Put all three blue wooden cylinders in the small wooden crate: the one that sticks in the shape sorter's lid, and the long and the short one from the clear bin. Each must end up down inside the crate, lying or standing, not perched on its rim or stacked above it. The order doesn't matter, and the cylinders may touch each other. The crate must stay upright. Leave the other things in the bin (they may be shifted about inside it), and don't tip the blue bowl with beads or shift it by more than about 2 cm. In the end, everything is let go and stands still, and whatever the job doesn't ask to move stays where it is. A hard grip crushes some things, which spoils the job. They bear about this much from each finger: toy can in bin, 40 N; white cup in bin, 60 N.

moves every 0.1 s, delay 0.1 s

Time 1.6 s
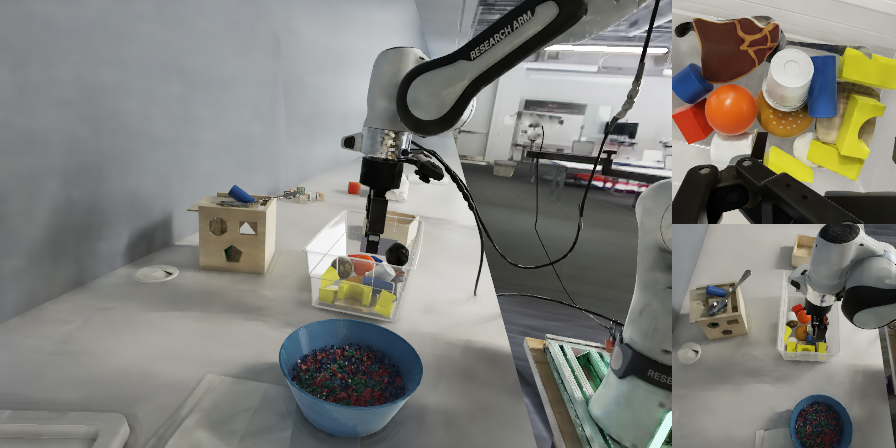C517 R522566424495600499494499400088e622448380

R498495503
R499496502
R500497501
hold
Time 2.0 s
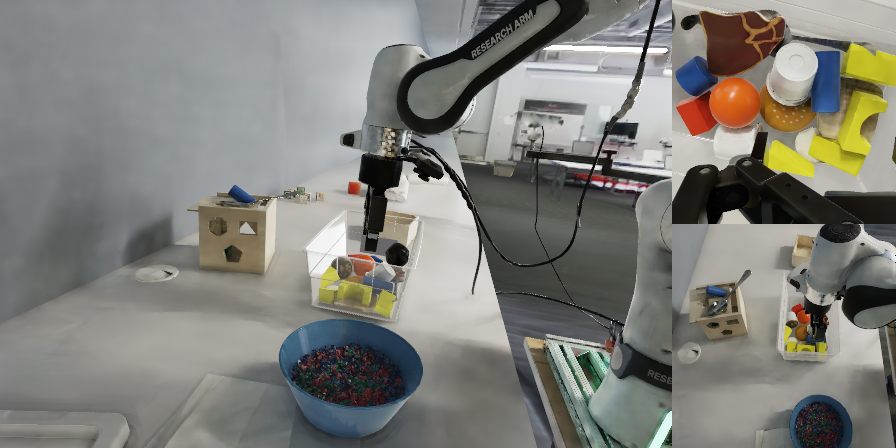C517 R521565425495600500496500400088e623448380

hold
hold
hold
hold
R500510497500498499460
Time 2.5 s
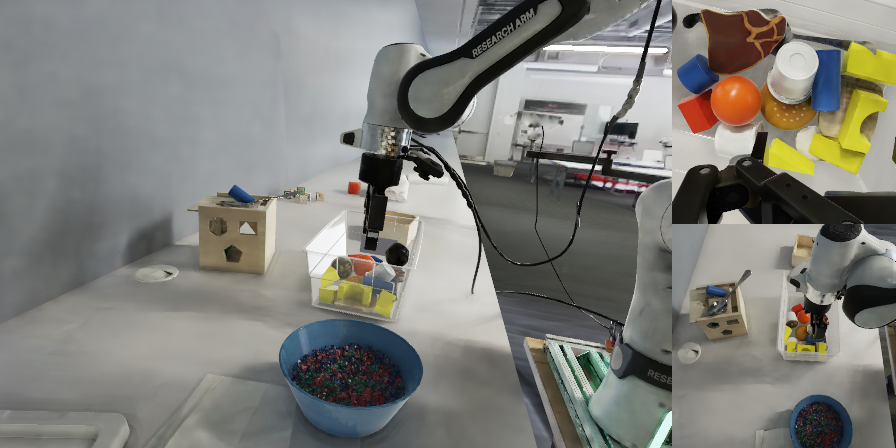C517 R521565425494600501497500400088e623448380

R499519493500496499460
R498529493499497499460
R497536494500498500462
R497531496499499500471
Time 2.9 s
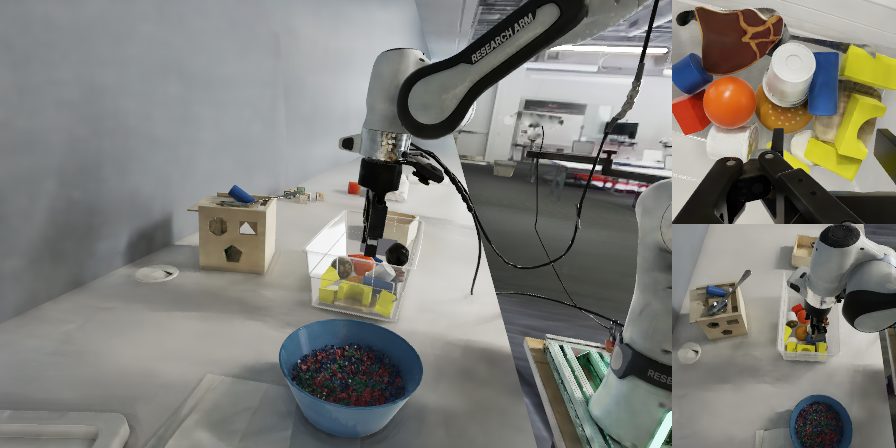C517 R521568424495600501499501400063e621448380

R497529497499500500480
R496526498499500500489
R496521497
R496520497
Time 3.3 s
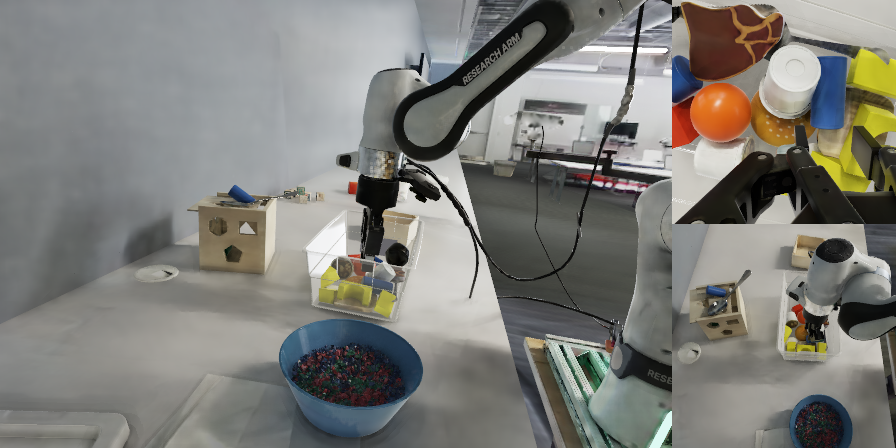C517 R521575424496600501500501400038e617449382

R497519497
R497517497
R498516496
R499515496
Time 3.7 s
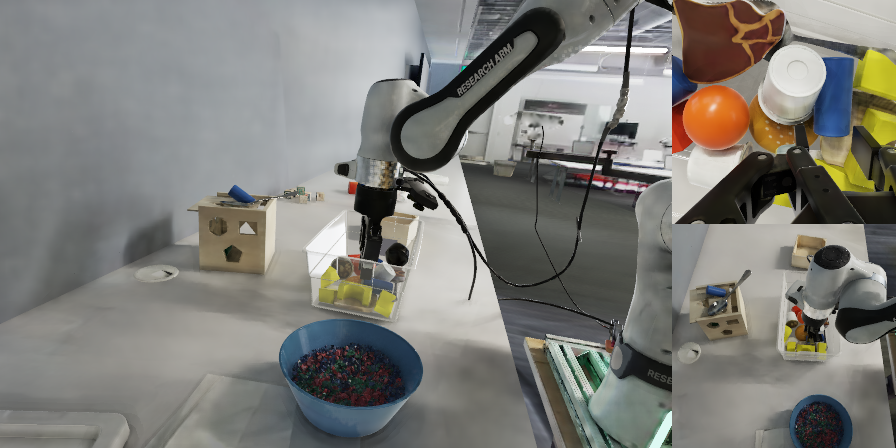C517 R521579424496600501501501400038e614449383

R499514496
R500514496
R501514496
R500512496
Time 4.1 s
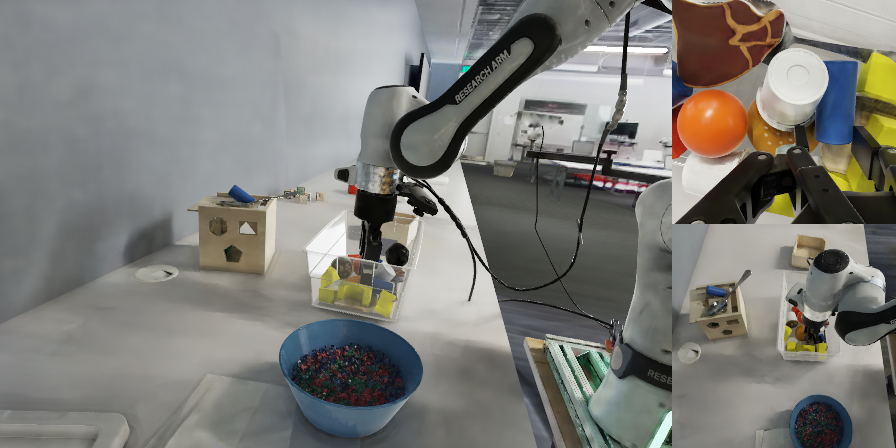C517 R521581424496600501501502400038e613450383

R500510496
R500508496
R500508497
R500508497
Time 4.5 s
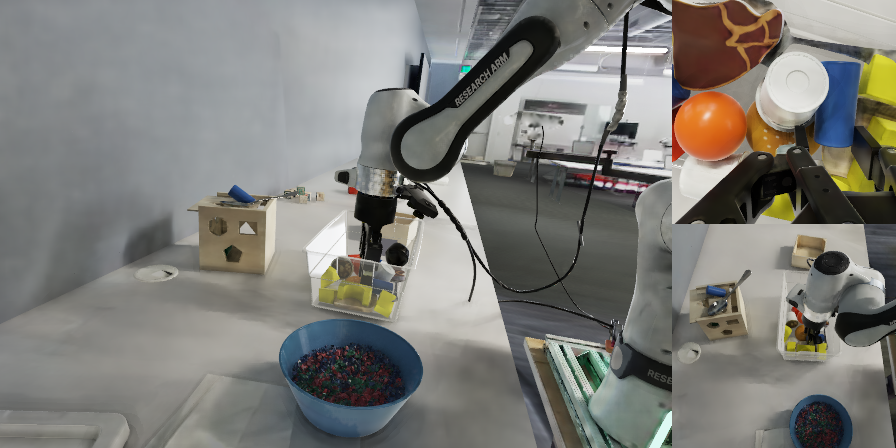C517 R521582424496600501501501400038e612450383

R500507497
R500505498
R500502499
hold
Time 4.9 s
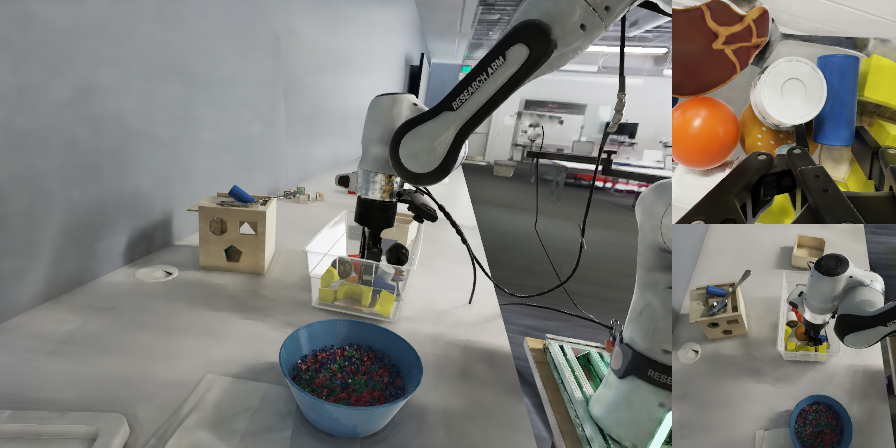C517 R521584423495600500500500400038e611450383

hold
hold
hold
hold
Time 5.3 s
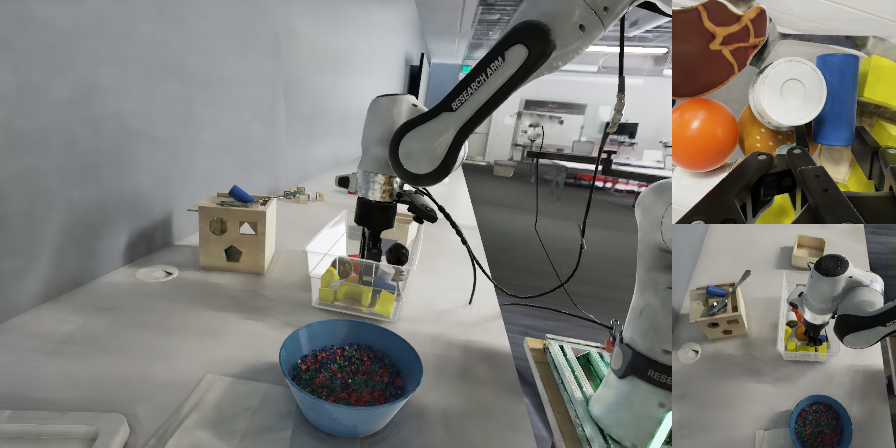C517 R521584423495600500500500400038e611450383

R500499501500500501462
R500499500500500501462
R500500500500500500464
R501500499500500500474
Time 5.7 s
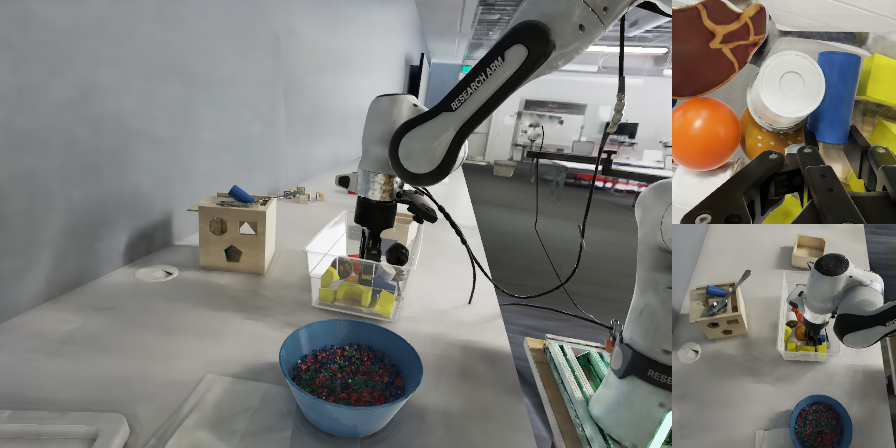C517 R521584423495600500500500400026e611450383

R501500499500500500475
R501500499500500500475
R501484499500500500475
R501468499
R501445500
R502426501
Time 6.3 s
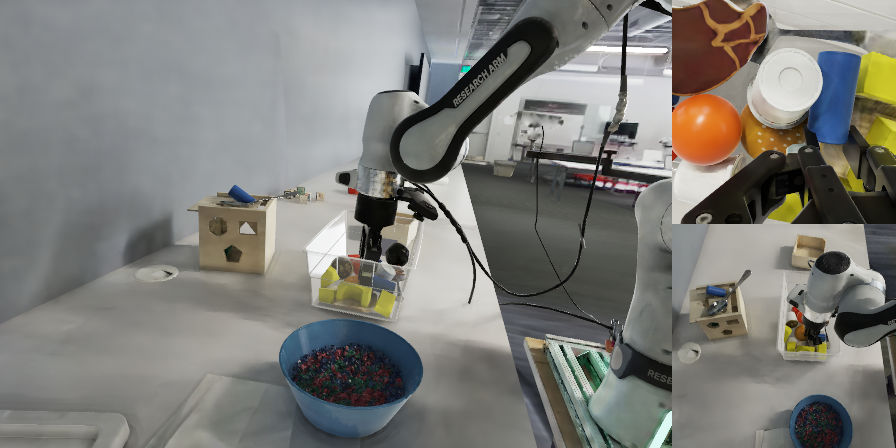C517 R521581423494600500500500400025e614450383

R503416509501500498490
R506414516502500497490
R510436531503500496490
R512457543503500494490
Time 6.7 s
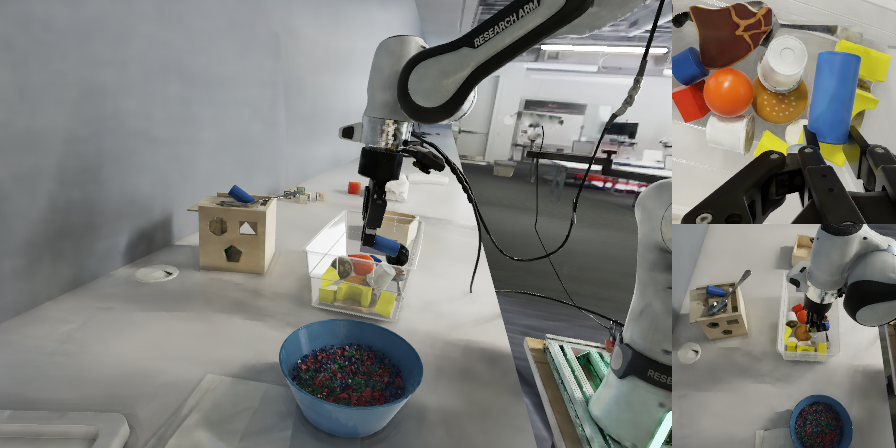C517 R521559424494600498501499400025e625448380

R514476551503500493490
R511489542503500493490
R509494544503500493490
R507497546503499493490
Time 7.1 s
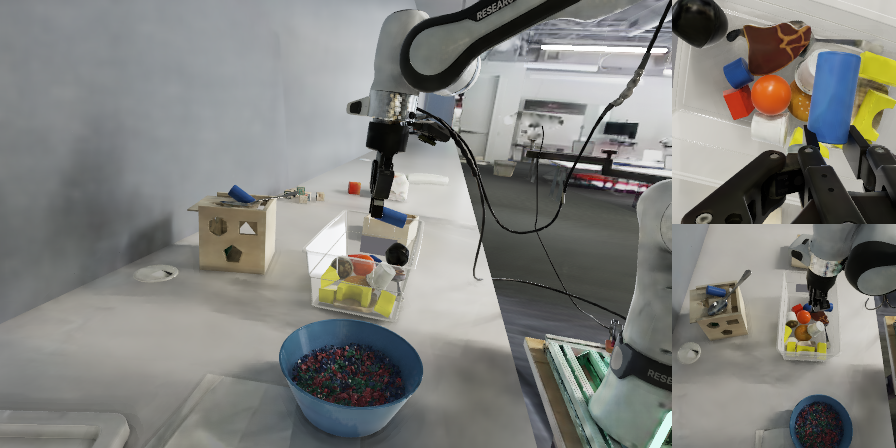C517 R524551434495600500501500400025e627448380

R508498553504499492490
R506498545503499493490
R507498547503499492490
R507498549503499492490
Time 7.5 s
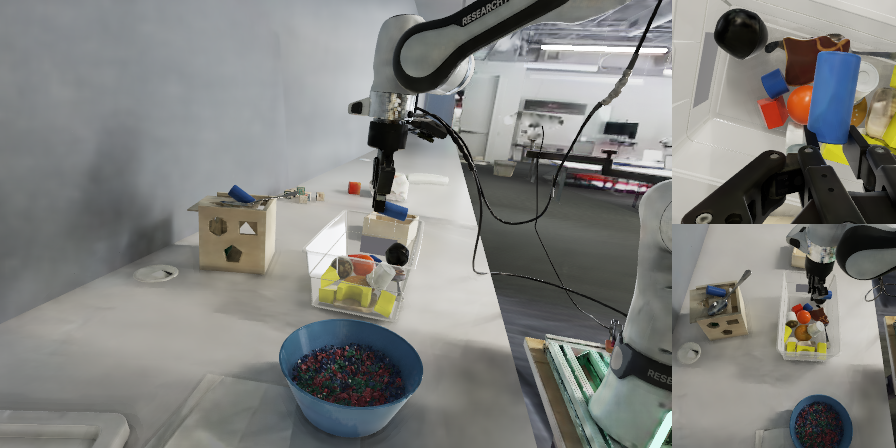C517 R527551445498600501502501400025e623448383

R508497554503499492490
R507497546503499493490
R507497547503499493490
R508498549503499492490
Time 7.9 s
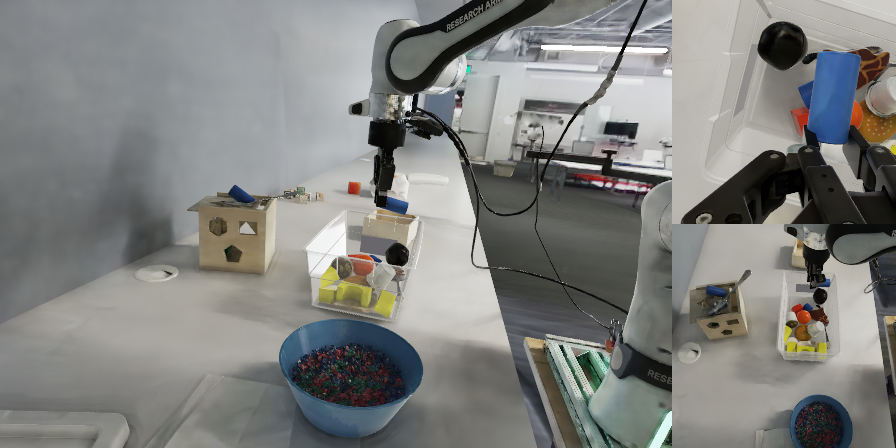C517 R529551457501600502503502400025e619449386

R509497554503499492490
R508497545503500492490
R508498547503500492490
R508499549503499492490
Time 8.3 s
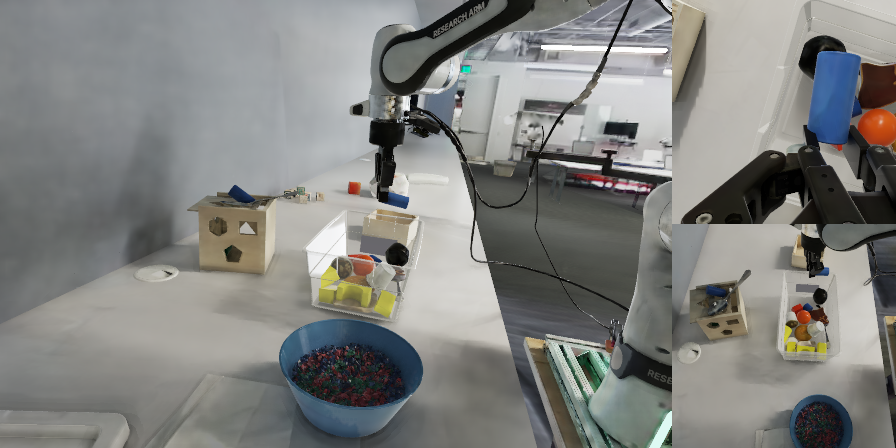C517 R531551468504600504504504400025e614450389

R509499554503499492490
R508499546502500493490
R508503547502500492490
R508505548502500492490
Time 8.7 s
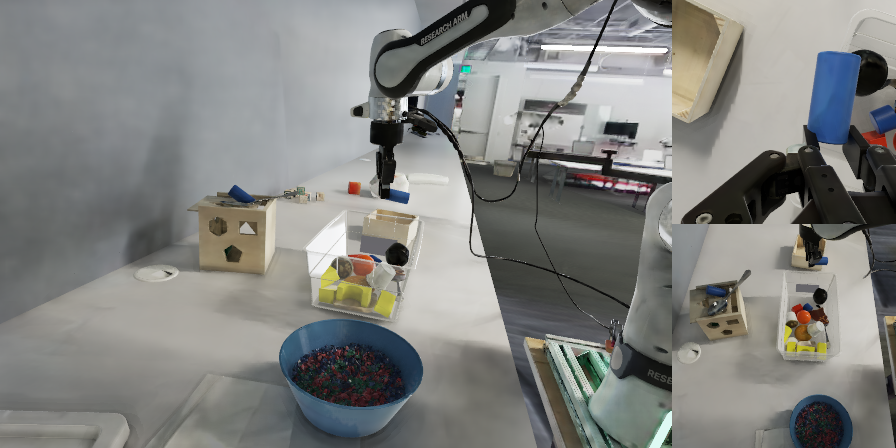C517 R534551480508600506505505400025e609452393

R508507553502499492490
R506506544502499493490
R507510545501500493490
R506512545501500493490
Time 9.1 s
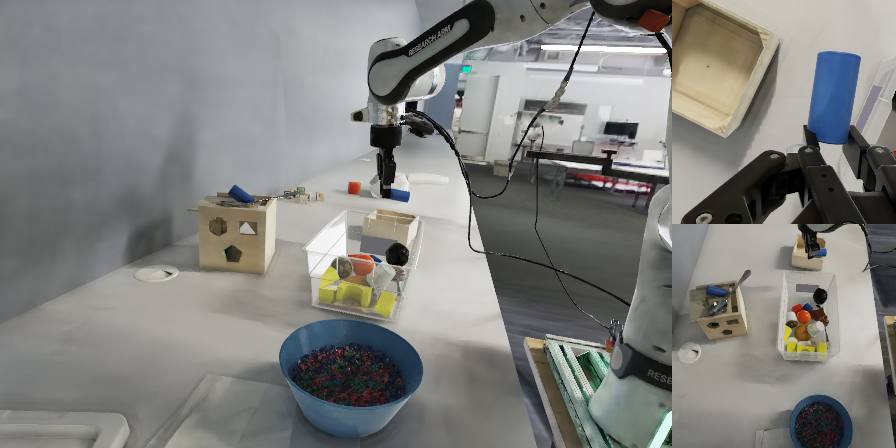C517 R536554491511599508506507400025e603456398

R507515549501500493490
R505512541501500494490
R505515542501500495490
R504516543501500495490
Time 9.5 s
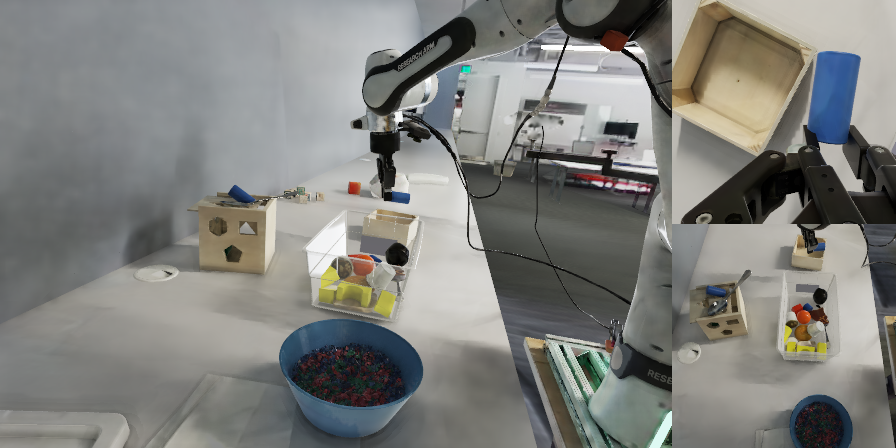C517 R539558502515598509507508401025e597460403

R504518547501500495490
R502515541501500496490
R502515539500500496490
R500514535500500497490
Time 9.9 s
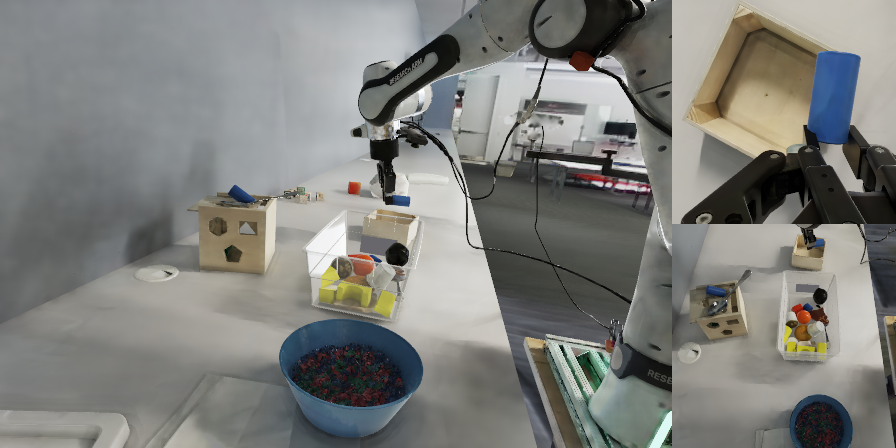C517 R542563512519598510508509401025e593465408

R500512532
R500510529500501497490
R500509526
R499506520
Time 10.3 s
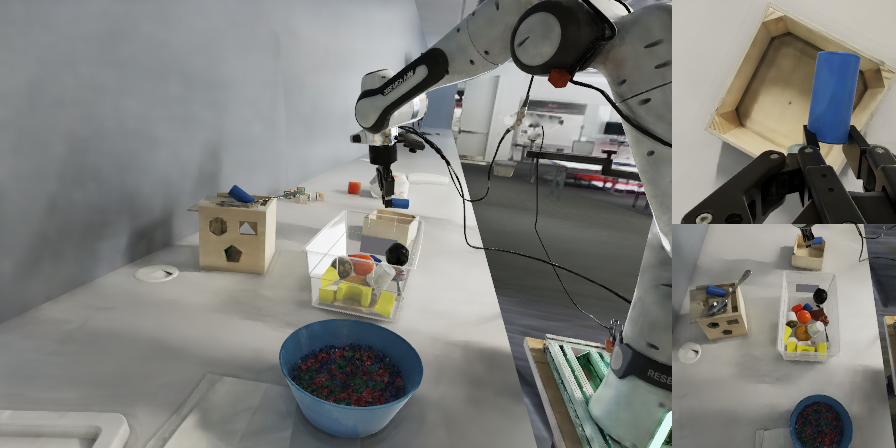C517 R543566519520597511509510401025e589469413

R499505517
R500504515
R501504515499501498490
R501504515
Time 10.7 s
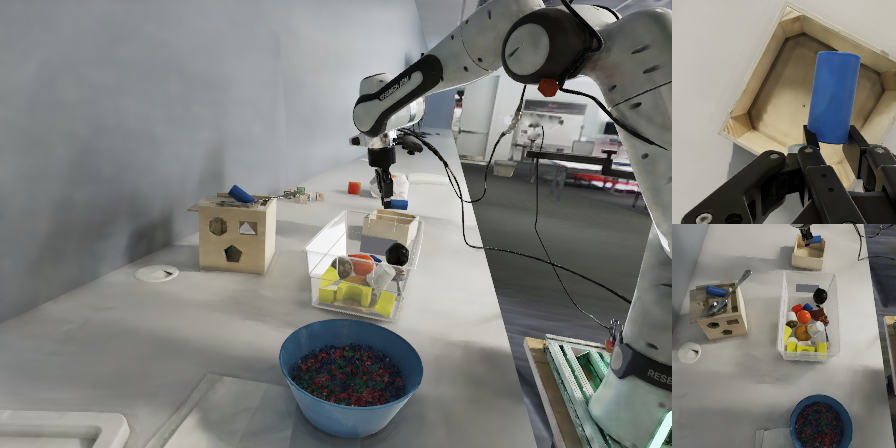C517 R543568523521597512509510401025e588472415

R501505515
R501504513
R500503510
R500502508
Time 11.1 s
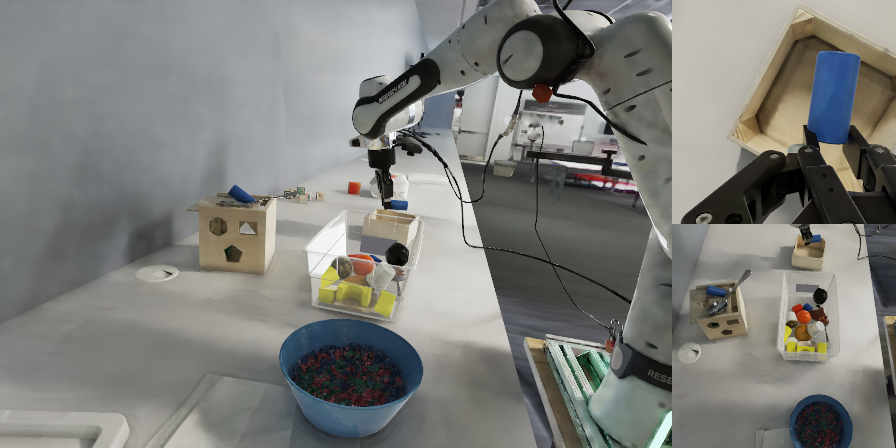C517 R543569525522597512510510401025e587473417

R499501506
R499500506
R499500506
R498500505
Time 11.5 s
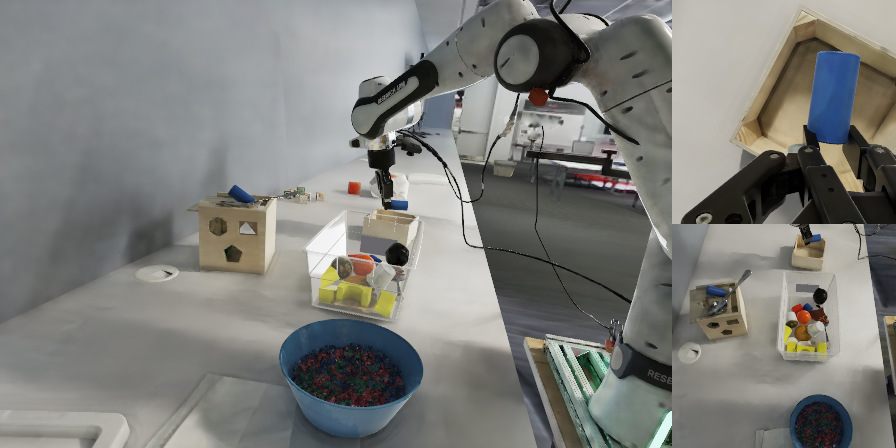C517 R544569526523597511509509401025e587474418

R498501503
R498500500
hold
hold
